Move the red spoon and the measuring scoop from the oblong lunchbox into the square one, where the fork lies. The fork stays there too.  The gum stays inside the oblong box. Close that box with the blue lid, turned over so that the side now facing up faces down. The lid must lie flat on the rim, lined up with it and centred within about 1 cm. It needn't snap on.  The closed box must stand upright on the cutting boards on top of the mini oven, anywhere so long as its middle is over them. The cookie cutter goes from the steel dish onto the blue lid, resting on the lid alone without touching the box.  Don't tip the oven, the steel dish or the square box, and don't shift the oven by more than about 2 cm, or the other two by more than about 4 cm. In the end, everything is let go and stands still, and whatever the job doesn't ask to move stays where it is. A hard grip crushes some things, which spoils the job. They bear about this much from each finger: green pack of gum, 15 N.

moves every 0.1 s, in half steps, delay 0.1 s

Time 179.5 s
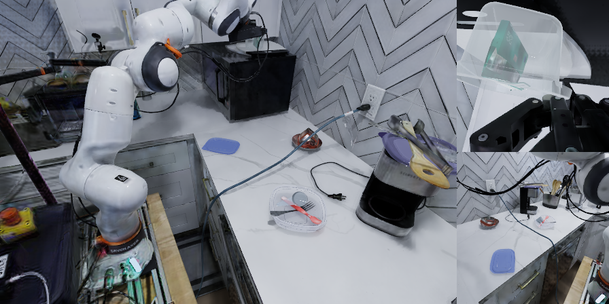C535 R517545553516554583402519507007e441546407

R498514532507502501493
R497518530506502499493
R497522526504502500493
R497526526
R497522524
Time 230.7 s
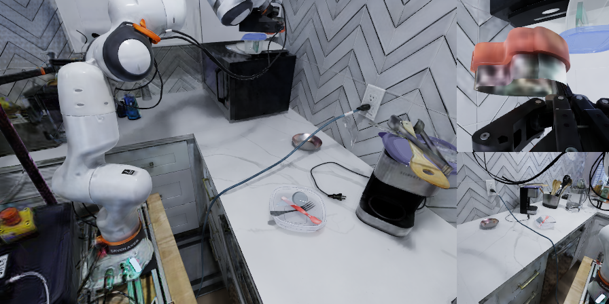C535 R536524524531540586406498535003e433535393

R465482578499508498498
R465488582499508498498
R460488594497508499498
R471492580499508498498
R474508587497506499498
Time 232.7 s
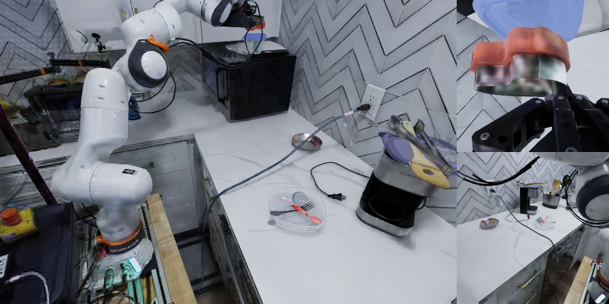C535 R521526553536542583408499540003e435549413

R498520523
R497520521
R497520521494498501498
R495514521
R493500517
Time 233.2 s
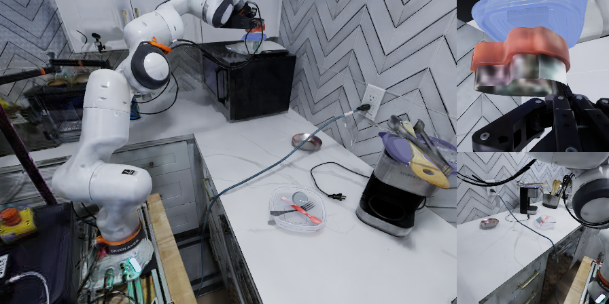C535 R522530555535546582408498540003e436551415

R490488512
R489482505
R493484499
R496490496
R498496496
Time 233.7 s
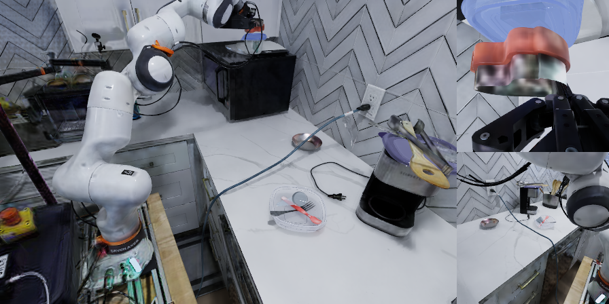C535 R521528557535544582408500540003e437554416

R498502496
R498502496
R498502496
R498502496
R498502496
R498502496
R498502496
R498502496
R498502496
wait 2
R496500500
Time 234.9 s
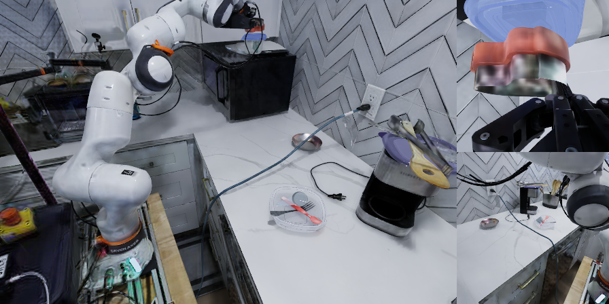C535 R521528556535545582408499540003e437553416

hold
hold
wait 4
R506510504498500501498
R508522507496500502498
R512534510493500504498
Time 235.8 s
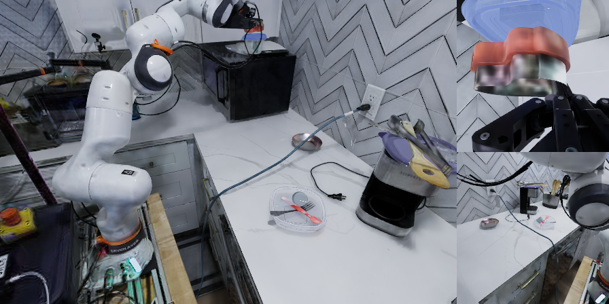C535 R521529556535545582408499539003e437553416

R515542512490500503498
R515532512494500501498
R514518511
R510508511
R509502509
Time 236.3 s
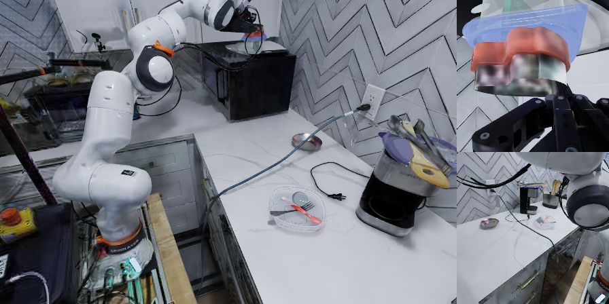C535 R521534557533549580408498539003e438554417

R509500509499500498521
R509500509499500498521
R507498510501500497520
R505496509501500497511
R498494510
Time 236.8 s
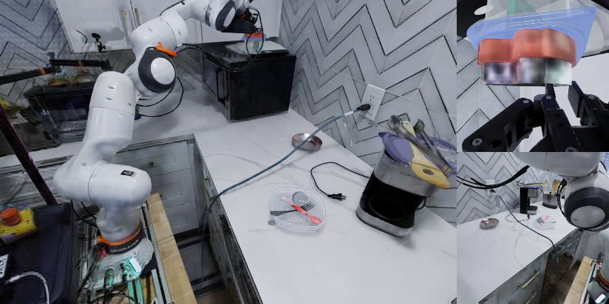C535 R523536557534550580408499539024e439555417

R495492507
R495492503
R497494499
hold
hold
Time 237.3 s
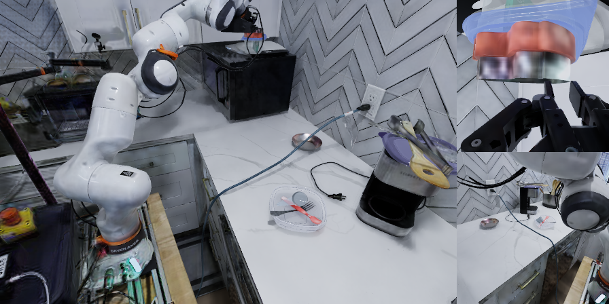C535 R523534558534549580408500539024e440557418

hold
hold
R493486486
R487472475
R482460460
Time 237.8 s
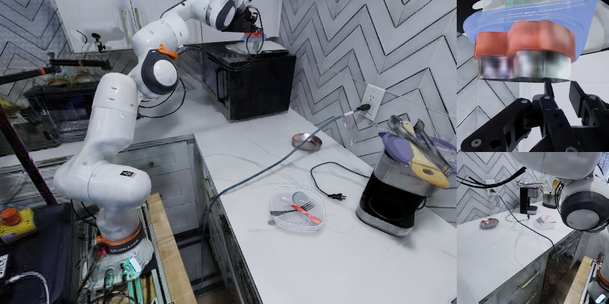C535 R523533558534549581408500539024e439555417

R476454447
R468454429
R463458413
R467474421
R472492436
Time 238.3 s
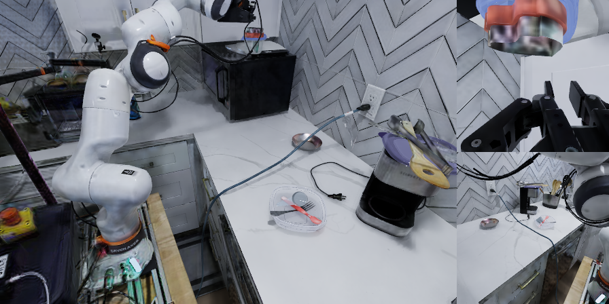C535 R519521549535547581408499540024e435548412

R480508452
R488516463
R491514469
R492508471
R492506475
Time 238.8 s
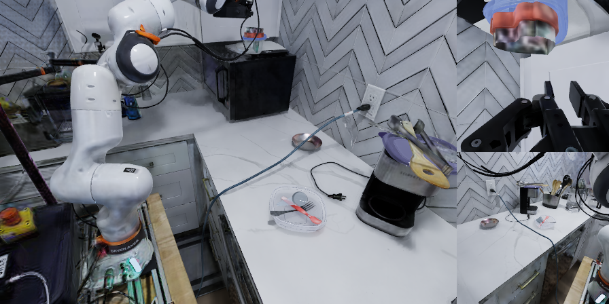C535 R516520543533549580408498539024e431542405

R494506479
R495510482
R497510486
R498512487
R499514489
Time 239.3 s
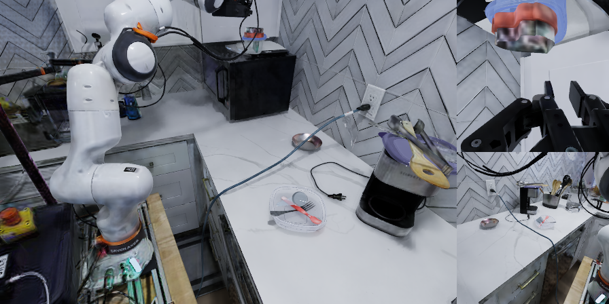C535 R515518542534548581408498540024e430540403

R502520490
R505522493
R505518497
R504510500
hold
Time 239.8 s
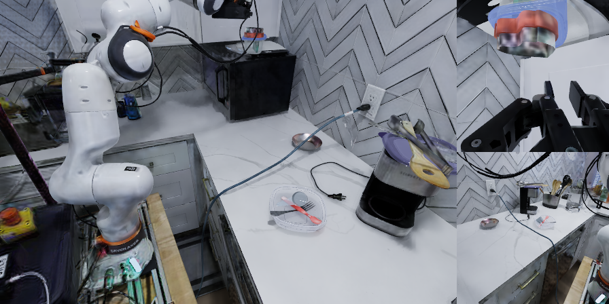C535 R515521540533549580408499539024e429538401

hold
R499496503
R499496503
R501496502
R501496502
R501496502
R501496502
R501496502
R501496502
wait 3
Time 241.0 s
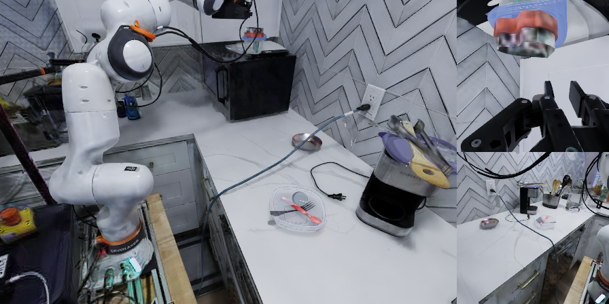C535 R515521541533549581408499539024e429538401

hold
R503502501
R503502501
R503502501
R503502501
R503502501
R503502501
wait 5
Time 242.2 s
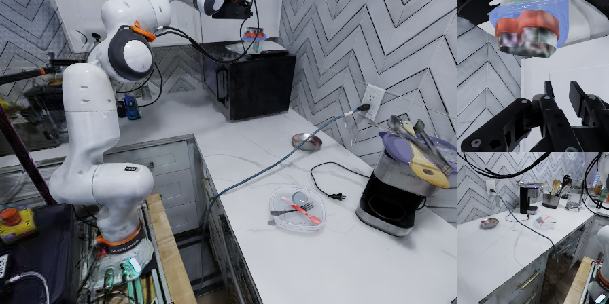C535 R515521541534549580408500539024e429539401

hold
hold
hold
hold
hold
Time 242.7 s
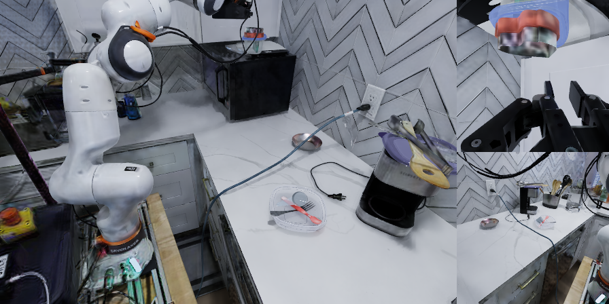C535 R515521541534549580408500539024e429539401

done
